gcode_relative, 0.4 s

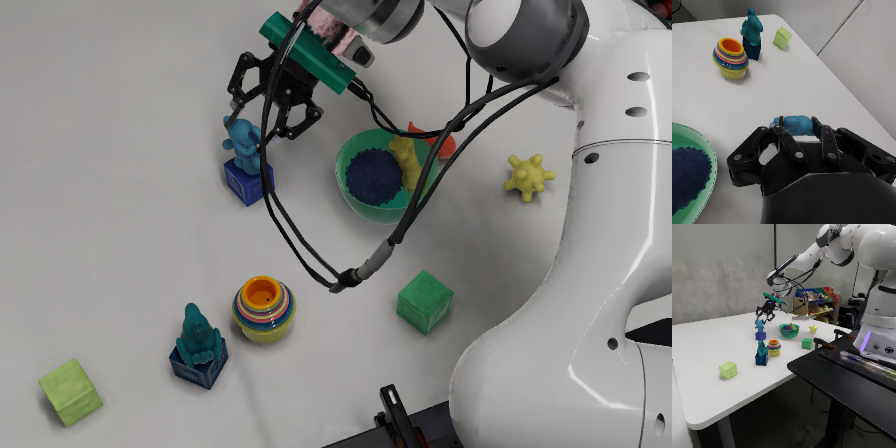R 661 103 133, -18 71 -68, 73 56 40, 52. Camera -180 300 1135, 53 -21 -82, -37 -93 0

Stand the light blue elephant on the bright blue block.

G91 G1 X0.0 Y0.0 Z0.3 A0.0 B0.0 C0.0 S12.3
